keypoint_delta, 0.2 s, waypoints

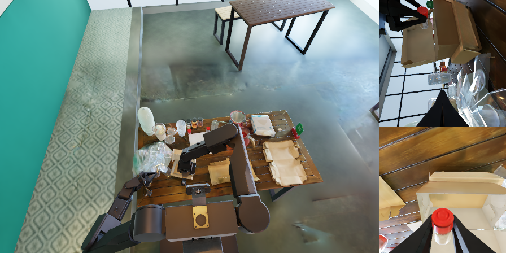R -40 1163 443, 3 98 19, -98 0 19, 24. L -244 1187 430, 81 18 56, -14 98 -10, 0. Camera 1298, -2 84 55, 100 2 0

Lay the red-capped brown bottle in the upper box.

R505537510485500501515500496 L501500500499500499499500499
